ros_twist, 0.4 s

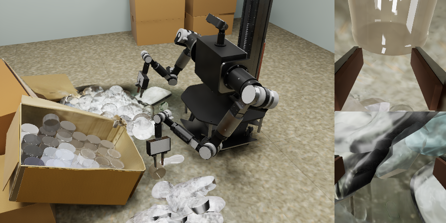R 392 -476 199, 28 0 -96, -2 -100 0, 74. L 476 234 116, 9 29 -95, -98 -16 -14, 41. Camera 881 1466 1391, -29 -77 -56, -94 35 0

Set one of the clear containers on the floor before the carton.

right_twist: {linear: {x: 0.000, y: 0.000, z: 0.000}, angular: {x: 0.00, y: 0.00, z: 0.00}}
right_gripper: {position: 0.074}
left_twist: {linear: {x: 0.003, y: -0.010, z: 0.000}, angular: {x: 0.00, y: -0.02, z: -0.02}}
left_gripper: {position: 0.040}
